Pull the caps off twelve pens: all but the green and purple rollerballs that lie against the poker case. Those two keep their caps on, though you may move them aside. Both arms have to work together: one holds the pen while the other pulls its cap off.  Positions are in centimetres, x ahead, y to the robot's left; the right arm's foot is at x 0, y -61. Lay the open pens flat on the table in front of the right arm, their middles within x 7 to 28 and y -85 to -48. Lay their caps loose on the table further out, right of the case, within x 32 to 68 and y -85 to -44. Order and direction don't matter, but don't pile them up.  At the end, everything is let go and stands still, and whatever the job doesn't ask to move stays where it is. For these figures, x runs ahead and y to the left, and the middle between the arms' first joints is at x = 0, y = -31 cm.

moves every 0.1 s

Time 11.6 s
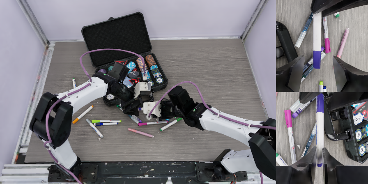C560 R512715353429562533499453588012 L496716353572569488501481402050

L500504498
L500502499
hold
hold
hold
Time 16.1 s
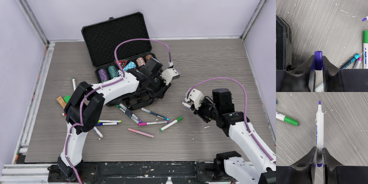C560 R559719352458571557560475576012 L525722376561577520542490410011

R522515483490514508490 L546486528509486495490
R521515483490514509490 L546487527509486496490
R519515484491513509490 L543486526509486496490
R520516484491514509490 L543491524508486496490
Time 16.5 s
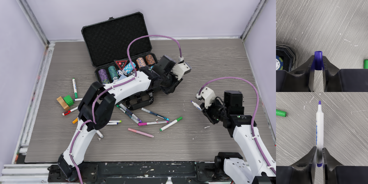C560 R568720351464571561574482565012 L537722383560574530550495413011

R520515484491514510490 L541497521506486497490
R516515485492512509490 L536497520506487497490
R518518485493514510490 L531507517505488498490
R515520485493513511490 L524513512504489498490
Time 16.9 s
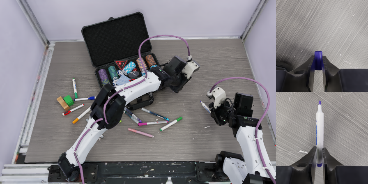C560 R576721349469571564584489553012 L546725388557573537556498417011

R511519486494510510490 L520509511504491497490
R507522489495507508490 L516509508504492497490
R499526491496503507490 L514503507505494496490
R497529492497502506490 L514498507505495494490
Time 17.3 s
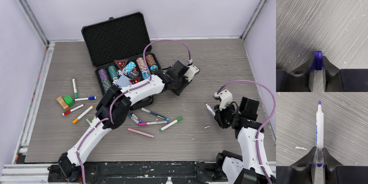C560 R580725347472571565589494545012 L547733388552576538560499420011

R498526494498502506490 L516495507506496493490
R499518497499502504490 L516494507506496493490
R498514499500500503490 L515497505505496494490
R496514498500500503490 L513501504504496495490
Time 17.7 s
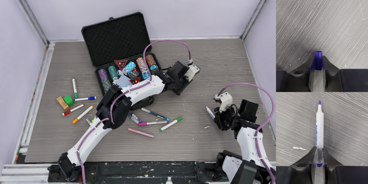C560 R581730347472572564590497543012 L548733389553575540560500420011

R495517497499499503490 L512502503504496495490
R495518495499499503490 L513502503504497495490
R495517496499499503490 L513501503505497494490
R495514496500500503490 L513500503504497494490
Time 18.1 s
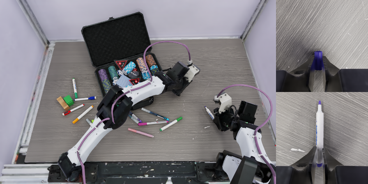C560 R581732347472571564590497543012 L548735390554574540560500420011

R495512496 L512499502504497495490
R495509496 L511498502504497495490
R495507496 L511498501504497496490
R495507495499499503490 L511498501503497496490
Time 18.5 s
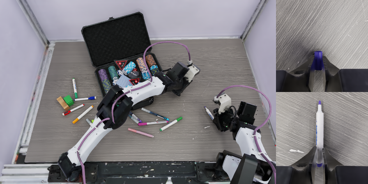C560 R581733347472571565590496543012 L549735390554574541560500420011

R495508494498499503490 L510498501503497496490
R495507495498499503490 L509498501503497496490
R496505496 L507498501502498497490
R498503498 L504498502
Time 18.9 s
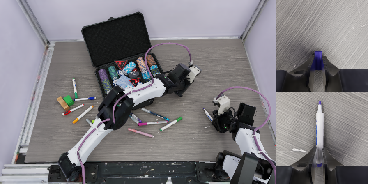C560 R580735346470571563590499544012 L551735390555571543562500421011

L501498501
L500498502
L500498502
L500499502
L500498502
L500498502
L500498502
L500498501
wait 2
R500500500500500500514 L501498501501500500514
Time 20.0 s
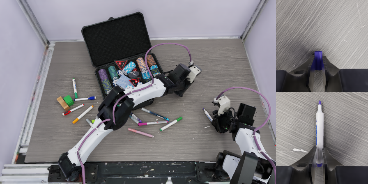C560 R580735346469571563590500544012 L551735390555571544562500422011

R500500500500500500510 L501498501501500500510
R500500500500500500509 L500499500501500500509
hold
hold
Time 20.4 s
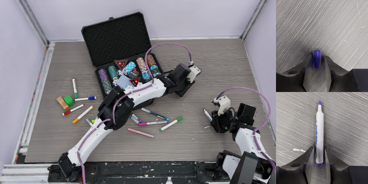C560 R580735346469571563590500544022 L551735390555571544562500422021

hold
R499483500 L498483499
R498467500 L497467498
R490453501501495498500 L492450491
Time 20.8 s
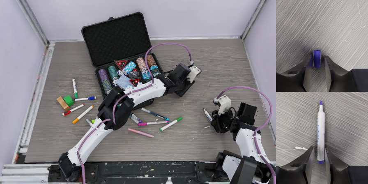C560 R580731346469570564590499544022 L551735390554572544563500422021

R483446503503491496500 L488432484500501499500
R477460498500489496500 L484430474501502498500
R478476492496491497500 L481437464501503497500
R485486492495495496507 L478462454500504499500
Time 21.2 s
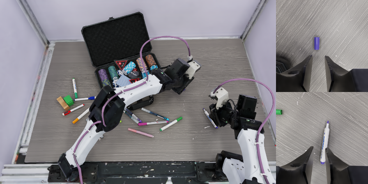C560 R573718348463568564583493555022 L546720384555571543562500421021

R489487494496496496507 L479483451500505500500
R494488497498498496506 L487493465501504499500
R496487500500499497506 L487494468501503498505
R497488501500499497506 L488489470503502495505
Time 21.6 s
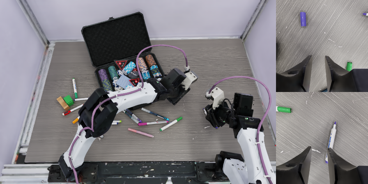C560 R570717346461570560580494560030 L541722372554574539558500419022

R496487501501499497500 L485487467503502495500
R496485502502499496505 L487483463504503494500
R496486503502499496505 L490482463504503493500
R496486503502499497500 L487486463503503494500
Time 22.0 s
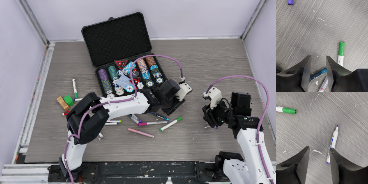C560 R568715346460570559577492563037 L534724360555574538555501417025

R497486503501499497500 L485490462502502494500
R497486503502499497500 L486491465502502495500
R497486503502499497500 L487491468501501495500
R499489502502501497500 L494489480501500495500
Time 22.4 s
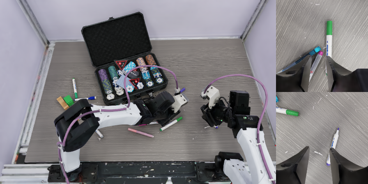C560 R566713346458570558575490566037 L528725347557574536552501414025

R500489502501501497500 L495489484501500495500
R500489502 L495491486501500495500
R500489503 L492494483501500496500
R500489503502501498500 L493493483501500497500
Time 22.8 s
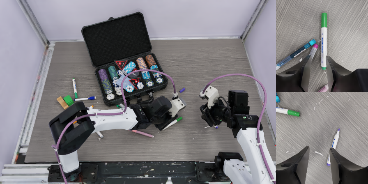C560 R565712346458570558574490566037 L526725344558573535551501414025

R501490503 L496491487501500496500
R501490503 L497491489501499496500
R500490503 L496492490500499497500
R500489503502500498500 L495493489
